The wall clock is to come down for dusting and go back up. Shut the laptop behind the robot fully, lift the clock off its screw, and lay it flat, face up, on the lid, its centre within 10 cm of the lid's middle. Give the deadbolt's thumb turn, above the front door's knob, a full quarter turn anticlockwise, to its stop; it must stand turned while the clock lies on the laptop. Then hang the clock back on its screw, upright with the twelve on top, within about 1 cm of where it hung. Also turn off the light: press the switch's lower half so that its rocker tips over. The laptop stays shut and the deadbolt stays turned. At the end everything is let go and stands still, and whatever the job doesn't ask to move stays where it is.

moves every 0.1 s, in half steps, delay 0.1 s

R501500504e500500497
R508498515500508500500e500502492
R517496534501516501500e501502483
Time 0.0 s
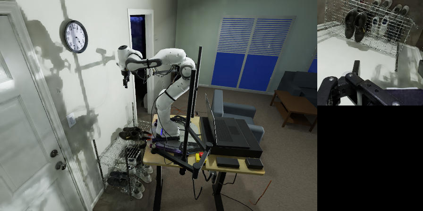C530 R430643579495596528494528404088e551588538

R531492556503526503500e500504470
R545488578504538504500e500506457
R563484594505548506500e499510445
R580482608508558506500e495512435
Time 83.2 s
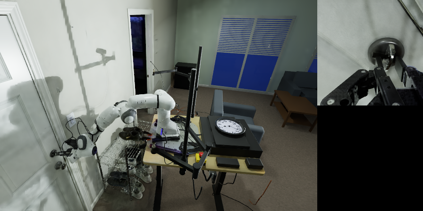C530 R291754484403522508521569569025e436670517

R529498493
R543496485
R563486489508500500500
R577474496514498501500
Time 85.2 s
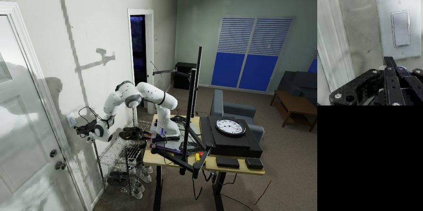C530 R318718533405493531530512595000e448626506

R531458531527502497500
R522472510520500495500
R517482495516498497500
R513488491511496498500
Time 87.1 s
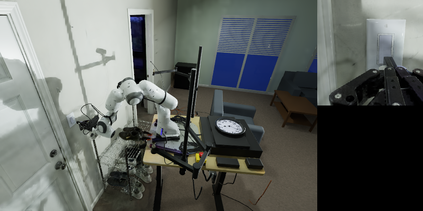C530 R321711538405489530530500595000e450621507

R446514521
R448522517
R451524514
R454526512
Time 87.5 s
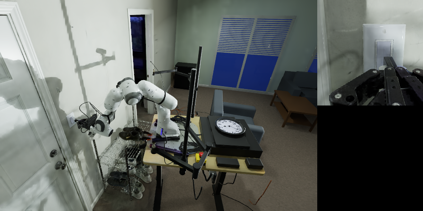C530 R316710541405488530530500595000e448623509

R457526509
R464524505
R467524505
R467524505
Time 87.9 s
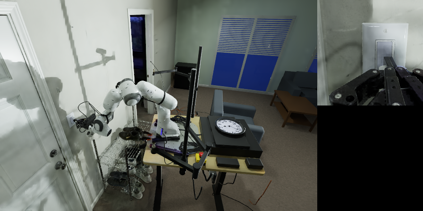C530 R313710542405488530530500595000e447624510

R466522507
R464522508
R468522507
R470524505
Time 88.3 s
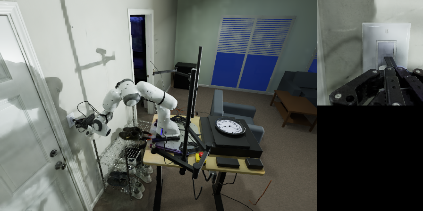C530 R311710542405488530530500595000e446625510

R476524503
R477524502
R480524502
R481522503
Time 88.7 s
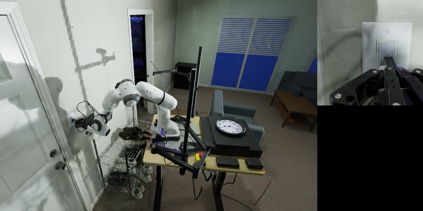C530 R310710543405488530530500595000e445626511

R481522503
R481522503
R483520502
R487514501
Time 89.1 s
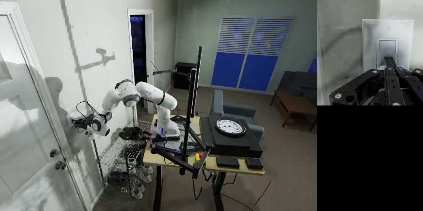C530 R309711543405489530530500595000e445627511

R492508500
R491502502
R500500500
R500500500
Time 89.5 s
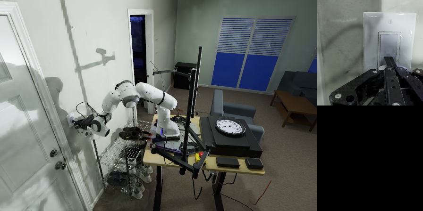C530 R309713543405490530530500595000e444628510

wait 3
R507498499
R514496495
R533494489
R549494486
R555492483
R560486484499500501537
R560478486498502504537
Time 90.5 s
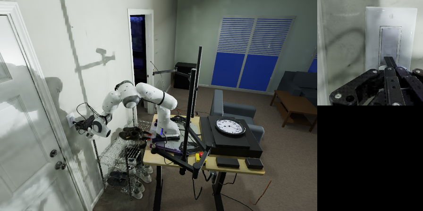C530 R311716541405491529529498596002e445628509

R559474491498502504533
R556472493496502504524
R554474495496504504514
R548474497496504504505
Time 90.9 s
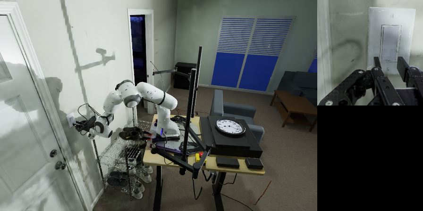C530 R315716539404491528528497596034e447626508

R548474497497504505500
R550476499495504507500
R548476500495504507500
R543478500494504505500
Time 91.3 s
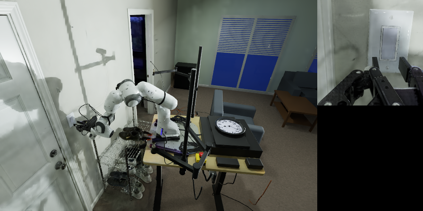C530 R317715538404491528528497596036e448625507

R538478501494504505500
R534476502494504505500
R532476503494504505500
R531476505494504505500
